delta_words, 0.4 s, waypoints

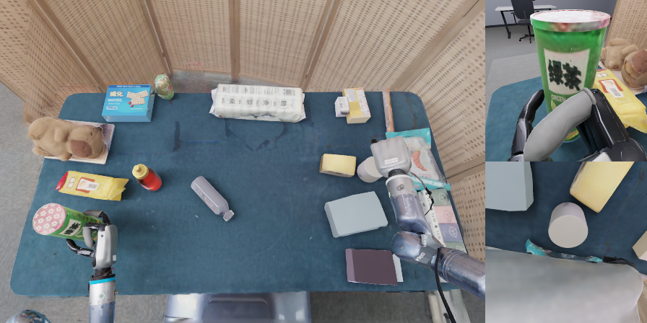R 423 719 283, 24 97 8, -33 0 95, 88, tips -33 81 128, -50 156 132, -43 84 83, -61 79 76, -73 80 61. L -435 711 86, -89 29 36, 38 0 93, 67, tips 18 87 128, 33 146 142, 29 76 82, 46 81 73, 59 83 56. Camera 858, 0 93 36, 100 0 0

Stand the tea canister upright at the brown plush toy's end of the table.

R right 0 tipaway 0 open 7t500500500i500500500 L left 6 down 46 near 16 tipaway 1 tipleft 2 close 39t500500500i500500500
